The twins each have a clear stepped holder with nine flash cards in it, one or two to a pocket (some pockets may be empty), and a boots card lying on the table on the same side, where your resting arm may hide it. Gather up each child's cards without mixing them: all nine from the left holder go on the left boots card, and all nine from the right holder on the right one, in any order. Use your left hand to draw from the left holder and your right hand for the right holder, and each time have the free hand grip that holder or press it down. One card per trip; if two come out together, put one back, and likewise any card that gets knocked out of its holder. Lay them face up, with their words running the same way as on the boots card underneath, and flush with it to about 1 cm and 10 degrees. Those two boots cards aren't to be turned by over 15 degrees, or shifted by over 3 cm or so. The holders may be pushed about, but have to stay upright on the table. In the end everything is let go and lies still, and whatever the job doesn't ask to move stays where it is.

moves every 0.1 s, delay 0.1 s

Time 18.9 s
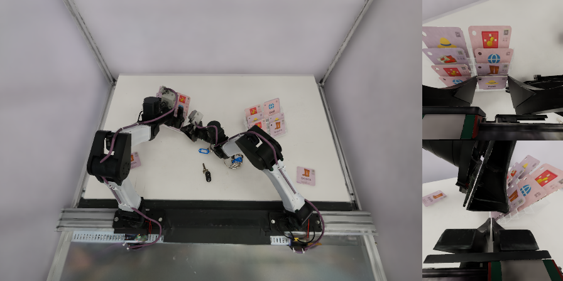C560 R460725400413506548548498588000 L453719414542551575588499452078

R500517495496500496500
R500517495496500496500 L499498501501500501506
R500517495496500496500 L500496502
R500517495496500496500 L502490505
R500517495496500496500 L503483509
R500517495496500496500 L505468513
R499517495496499496500 L507458512
R499517495496499496500 L498453498492496501500
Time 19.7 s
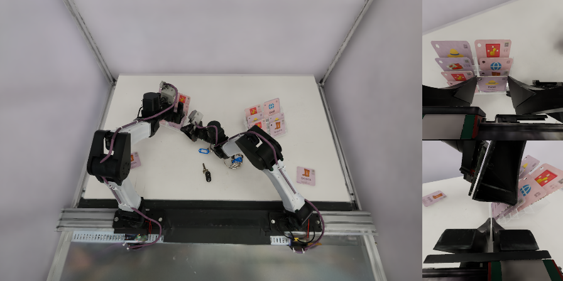C560 R460725400413506549548498587000 L454712419541547578588501453078

R499517495496499496500 L488451483485492501500
R499517495496499496500 L470467460474484501500
R499517495496499496500 L456483444466477501500
R499517495496499496500 L447509432458471501500
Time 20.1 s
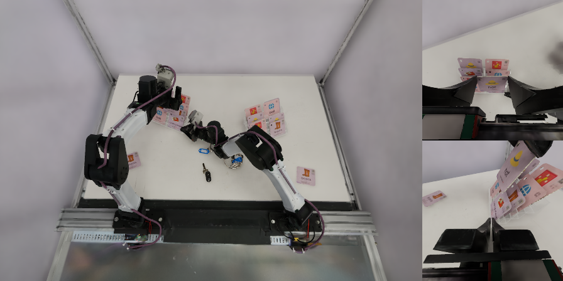C560 R460725400413506549548498587000 L451694420534551579592499461078

R499517495496499496500 L440528427453467501500
R499517495496499496500 L438536424451465501500
R499517495496499496500 L440534421451465501500
R499517495496499496500 L438531418456468501500
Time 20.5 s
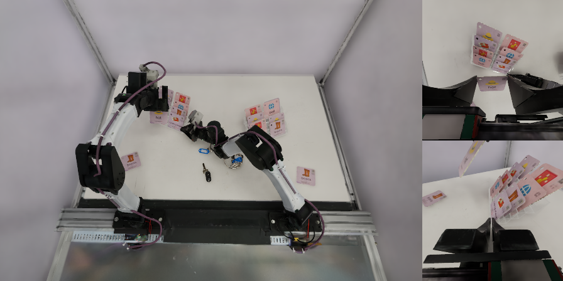C560 R460725400413506549548498587000 L436695406513575565599491491078

R499517495496499496500 L437533416459471500500
R499517495496499496500 L438540413462476500500
R499517495496499496500 L441539412466480499500
R499517495496499496500 L452535417471485498500
